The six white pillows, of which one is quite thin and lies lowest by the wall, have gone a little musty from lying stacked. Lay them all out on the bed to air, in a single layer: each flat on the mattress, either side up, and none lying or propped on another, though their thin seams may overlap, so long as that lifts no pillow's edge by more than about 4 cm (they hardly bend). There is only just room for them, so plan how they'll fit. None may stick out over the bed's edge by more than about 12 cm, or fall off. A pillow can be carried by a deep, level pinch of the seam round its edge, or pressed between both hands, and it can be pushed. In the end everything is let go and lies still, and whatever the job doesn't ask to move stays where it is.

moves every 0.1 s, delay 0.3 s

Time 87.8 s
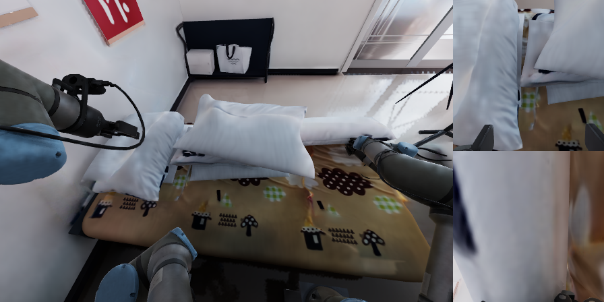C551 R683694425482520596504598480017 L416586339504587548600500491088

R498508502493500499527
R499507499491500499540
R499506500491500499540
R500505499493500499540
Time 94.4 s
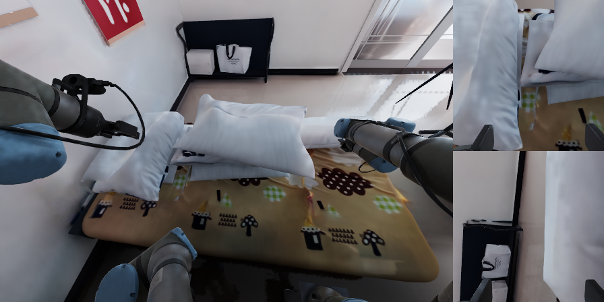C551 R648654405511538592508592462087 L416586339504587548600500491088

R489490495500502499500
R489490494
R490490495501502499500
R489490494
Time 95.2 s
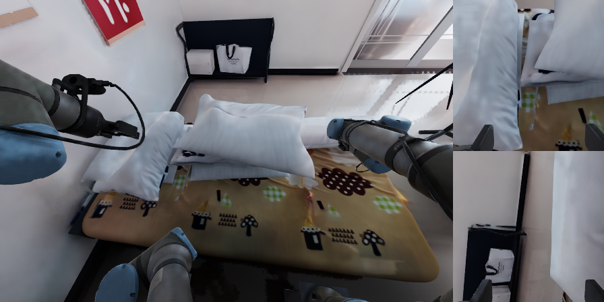C551 R641647401516536592508592463087 L416586339504587548600500491088

R489490493501502498500
R489490493
R489491494
R489490494500501499500
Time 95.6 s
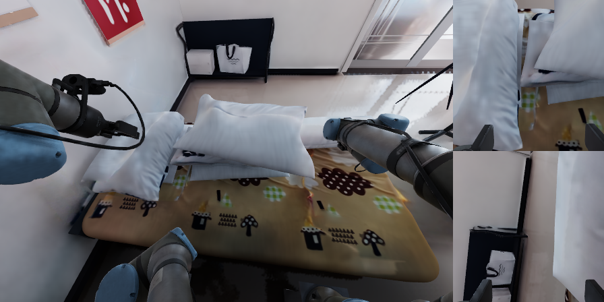C551 R636642398518535592509592463087 L416586339504587548600500491088

R489490493
R489490493501502499500
R490490492
R489490493501501499500
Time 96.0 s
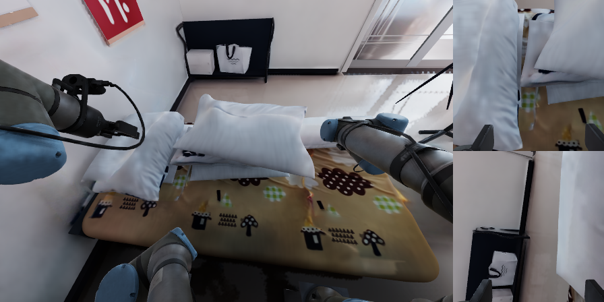C551 R633638396520534592510593463087 L416586339504587548600500491088

R489489493501501499500
R489490493
R490490493501501499500
R490491493
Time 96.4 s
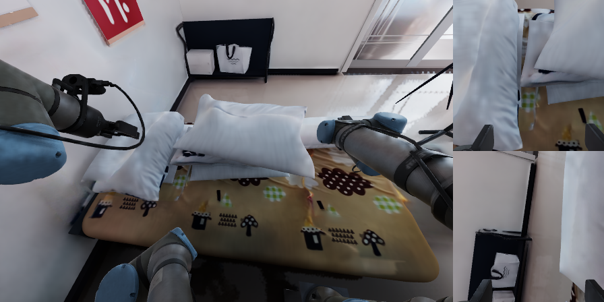C551 R629635393522533592510593464087 L416586339504587548600500491088

R489491492501501499500
R489491492
R489490492501501499500
R490490493501501499500
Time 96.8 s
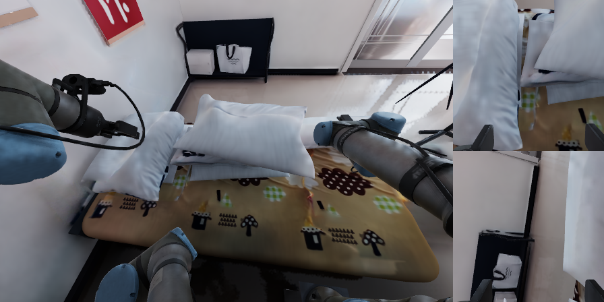C551 R626631391523531592511593465087 L416586339504587548600500491088

R489491492
R489491492501501499500
R490491492
R490491492501501499500
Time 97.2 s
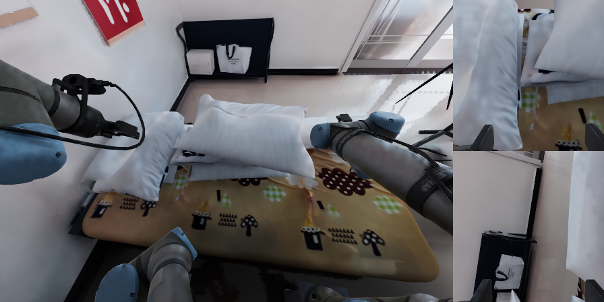C551 R622627388525530592512594467087 L416586339504587548600500491088

R490491492501501499500
R489491492
R489491492502500499500
R489491492
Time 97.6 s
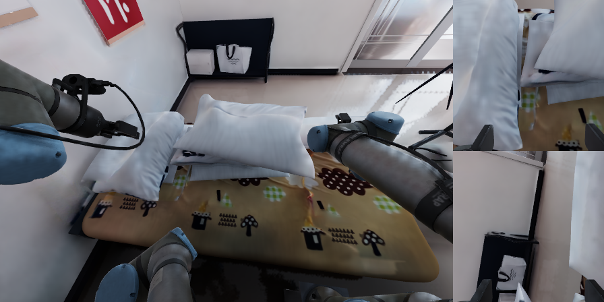C551 R618624385526528592512594468087 L416586339504587548600500491088

R489491492502501499500
R489490492
R490492492
R490492492501500499500
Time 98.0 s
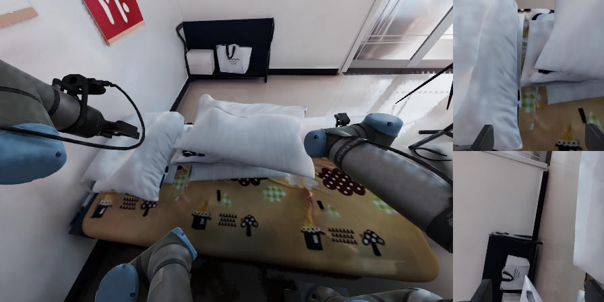C551 R614620382526526593513594470087 L416586339504587548600500491088

R489492492
R488491491502500499500
R489491491
R489492491502500499500
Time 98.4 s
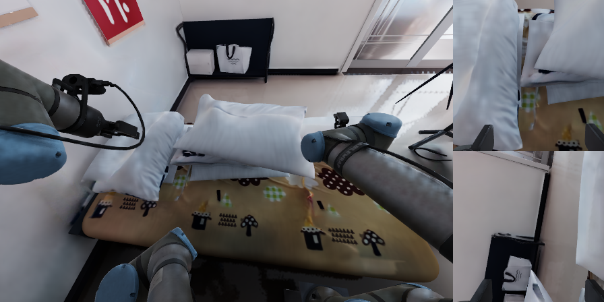C551 R611617379528525593514595471087 L416586339504587548600500491088

R489492492
R489492492502500499500
R490492492
R489493492502500500500
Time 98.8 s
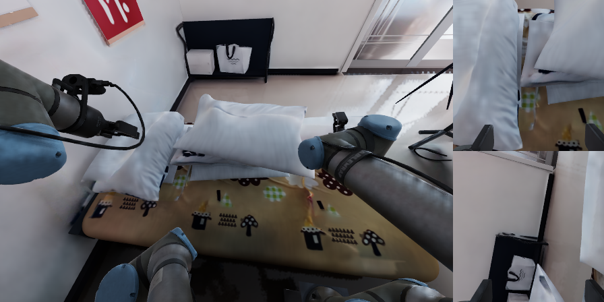C551 R607614376528522593515595473087 L416586339504587548600500491088

R488493492
R488493492502499500500
R488493491
R488493491502499499500
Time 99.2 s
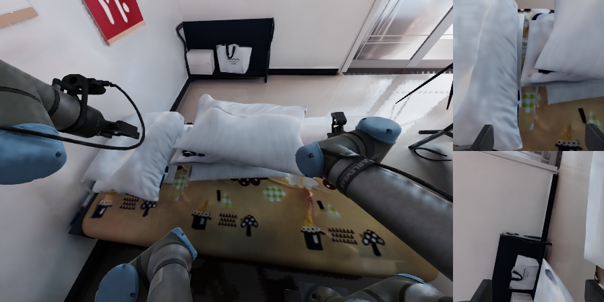C551 R603611373528520594515596475087 L416586339504587548600500491088

R488493491
R488492492502499499500
R489493492
R488494492502499500500
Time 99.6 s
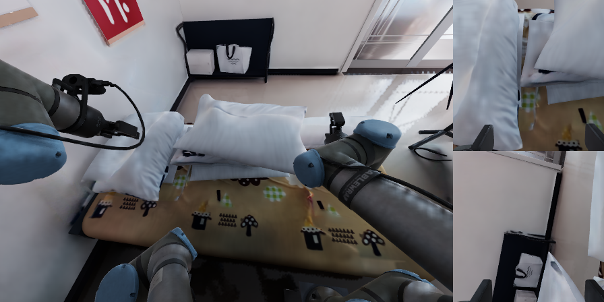C551 R598608370527518595516596477087 L416586339504587548600500491088

R488495492
R487495492502499500500
R487494492502499500500
R487494492
